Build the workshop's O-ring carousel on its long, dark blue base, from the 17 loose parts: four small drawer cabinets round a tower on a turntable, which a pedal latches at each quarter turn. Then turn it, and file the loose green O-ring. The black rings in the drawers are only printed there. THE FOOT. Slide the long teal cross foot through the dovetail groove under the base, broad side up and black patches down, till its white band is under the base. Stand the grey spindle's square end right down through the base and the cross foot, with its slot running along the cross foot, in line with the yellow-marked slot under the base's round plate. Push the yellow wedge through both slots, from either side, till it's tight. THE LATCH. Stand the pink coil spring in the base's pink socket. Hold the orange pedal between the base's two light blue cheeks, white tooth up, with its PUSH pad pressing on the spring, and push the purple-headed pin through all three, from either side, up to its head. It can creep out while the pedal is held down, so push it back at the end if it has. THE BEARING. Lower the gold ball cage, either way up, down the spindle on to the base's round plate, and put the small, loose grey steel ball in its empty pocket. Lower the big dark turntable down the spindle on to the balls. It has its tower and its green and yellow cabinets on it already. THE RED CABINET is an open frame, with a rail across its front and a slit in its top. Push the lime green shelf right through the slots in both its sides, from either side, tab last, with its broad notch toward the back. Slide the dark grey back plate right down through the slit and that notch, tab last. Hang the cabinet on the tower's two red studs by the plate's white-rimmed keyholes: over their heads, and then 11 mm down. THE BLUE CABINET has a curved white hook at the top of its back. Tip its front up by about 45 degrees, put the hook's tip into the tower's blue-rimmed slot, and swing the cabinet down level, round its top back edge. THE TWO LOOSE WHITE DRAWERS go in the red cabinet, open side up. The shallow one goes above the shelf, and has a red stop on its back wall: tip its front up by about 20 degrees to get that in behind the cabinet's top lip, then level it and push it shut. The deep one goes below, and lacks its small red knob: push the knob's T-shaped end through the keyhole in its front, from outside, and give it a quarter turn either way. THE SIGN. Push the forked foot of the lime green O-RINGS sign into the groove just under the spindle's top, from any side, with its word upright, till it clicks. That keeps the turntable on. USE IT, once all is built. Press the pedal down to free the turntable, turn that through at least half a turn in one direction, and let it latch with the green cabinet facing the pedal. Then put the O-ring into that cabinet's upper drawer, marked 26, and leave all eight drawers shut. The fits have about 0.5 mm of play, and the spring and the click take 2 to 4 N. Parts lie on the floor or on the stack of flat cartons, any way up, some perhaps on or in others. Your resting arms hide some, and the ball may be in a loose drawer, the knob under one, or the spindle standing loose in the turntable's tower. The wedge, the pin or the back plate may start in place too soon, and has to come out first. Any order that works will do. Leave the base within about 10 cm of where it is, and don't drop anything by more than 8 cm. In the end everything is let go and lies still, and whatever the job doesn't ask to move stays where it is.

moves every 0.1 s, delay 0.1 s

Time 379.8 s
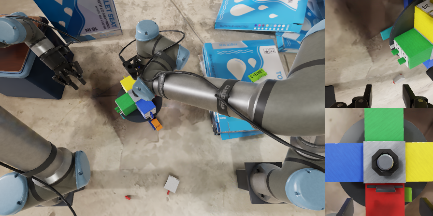C571 R480683346488599491441500580087 L408674336552570451586460533045

R498500500
R498501500502500498500
R499502500
R499503499501501498500
R499502499501501498500
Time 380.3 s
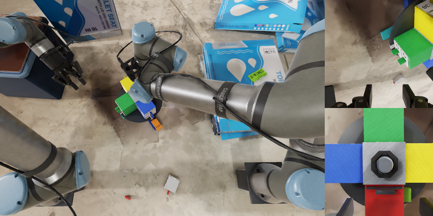C571 R479683345490599493441500581087 L408674336552570451586460533045

R499502499502500497500
R498502499
R498503499501500498500
R499503499501500498500
R499502499
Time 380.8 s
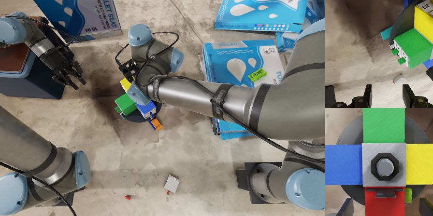C571 R478684345494600495441501581087 L408674336552570451586460533045

hold
hold
hold
hold
R500500501501501500460
R500500501501500500460
